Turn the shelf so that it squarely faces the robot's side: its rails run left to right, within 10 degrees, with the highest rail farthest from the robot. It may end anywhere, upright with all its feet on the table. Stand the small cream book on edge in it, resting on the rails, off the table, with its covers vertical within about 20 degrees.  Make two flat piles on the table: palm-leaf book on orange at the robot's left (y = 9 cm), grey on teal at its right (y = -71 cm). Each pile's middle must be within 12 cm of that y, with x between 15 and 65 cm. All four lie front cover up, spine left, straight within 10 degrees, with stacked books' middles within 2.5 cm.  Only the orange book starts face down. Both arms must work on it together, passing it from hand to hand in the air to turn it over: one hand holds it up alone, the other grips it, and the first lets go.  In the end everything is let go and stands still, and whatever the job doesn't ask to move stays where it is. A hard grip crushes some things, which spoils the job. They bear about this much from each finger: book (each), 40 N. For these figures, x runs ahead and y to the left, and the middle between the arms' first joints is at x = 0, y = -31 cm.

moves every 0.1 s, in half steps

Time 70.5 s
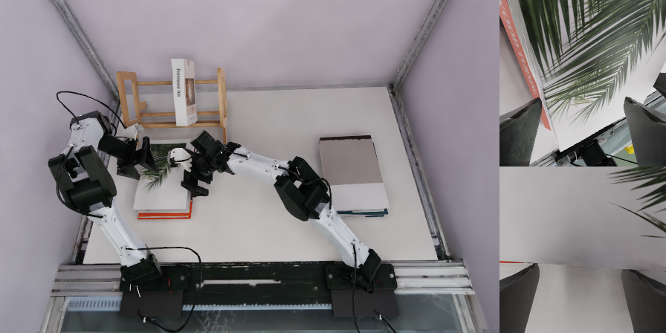C561 R441730361426567496497503600081 L405721368551586504586448501081

R602404519502506496500 L476414478507494517500
R619390524502506496500 L476396475518490519500
R636398527500508493500 L479382473537480526500
R649420521498508489500 L481380475551472529500
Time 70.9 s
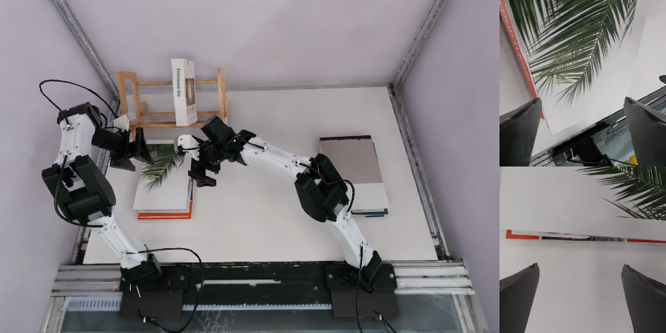C561 R450712363422563499496498600081 L406706368548585519587451496081

R660444508493508486500 L482402476555468528500
R664454501492506484500 L479424490557466527500
R658462498490506485500 L472454505546468525500
R648466497491504487500 L466472513536470522500
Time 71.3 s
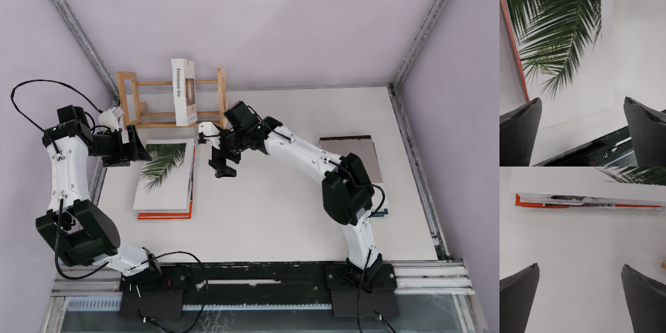C561 R466701365422563500498497600081 L409692364540578547591458492081

R625480493491504487500 L461490517521474517500
R608494488490504485500 L460504512510478515500
R584510485488504486500 L460510508503482515500
R568518486487504485500 L461514502500484514500
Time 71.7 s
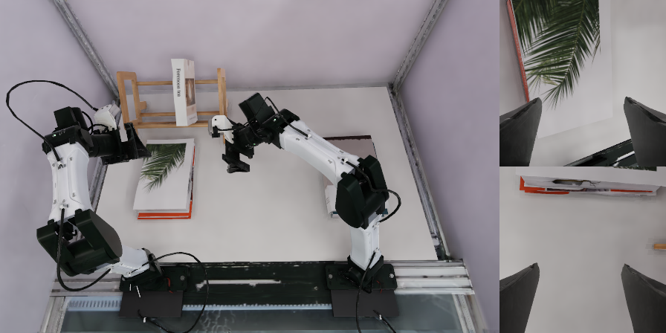C561 R474696365422563500497496600081 L409690366538575555591460492081

R560522489488504486500 L463514498498484516500
R555520492489506488500 L463514498497484514500
R554518495489508488500 L466512496497486514500
R554518498489508488500 L469508497497488514500
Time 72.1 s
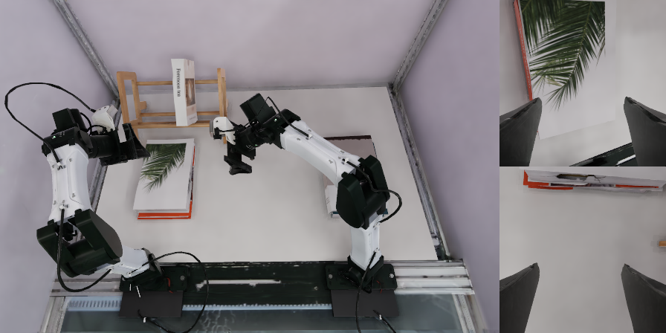C561 R477697365424565498497499600081 L407691366535575556592461495081

R548514497492508488500 L476506497497492514500
R533508495494504492500 L483506497497494509500
R517502493 L489506498496496508500
R504502495 L494504499
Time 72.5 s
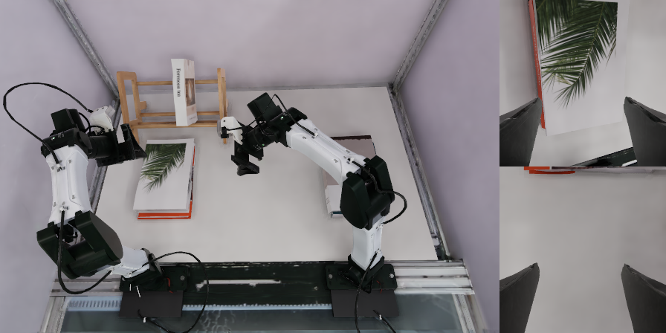C561 R482698364426567498499502600081 L404691366529577557594465499081

hold
R498502504
R498502504 L504500499
R498502504 L504500499
R498500504 L504500499
R498502504 L504500499
R498500504 L504500499
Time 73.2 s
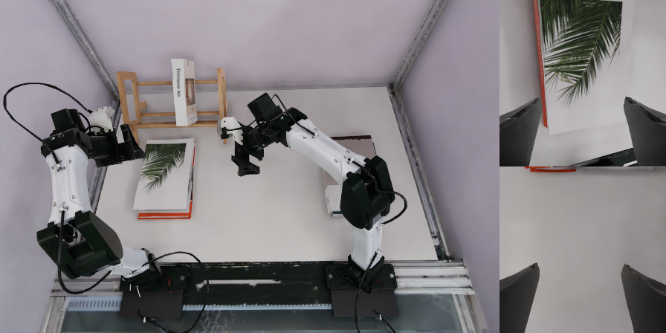C561 R482698364426568498499502600081 L403692366528578556594467500081

R498500504
R497500502
R497500502
R497500502
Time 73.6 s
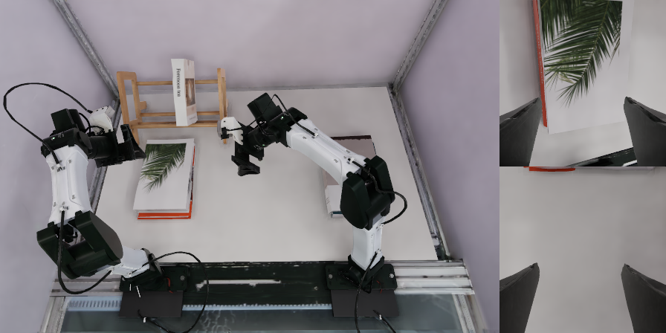C561 R482698364427568498499502600081 L403692366528578556594466500081

R497500502
hold
hold
hold
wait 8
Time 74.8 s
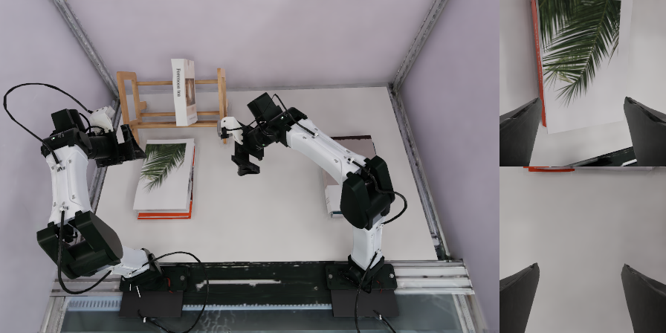C561 R482698364426568498499502600081 L404692366529578556594466499081

hold
hold
hold
hold
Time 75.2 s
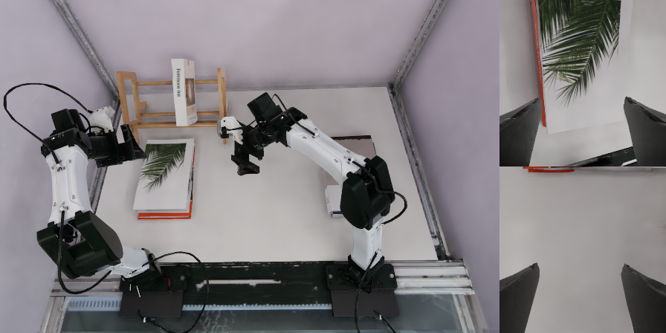C561 R482698364426568498499501600081 L404692366529578556594466499081

done
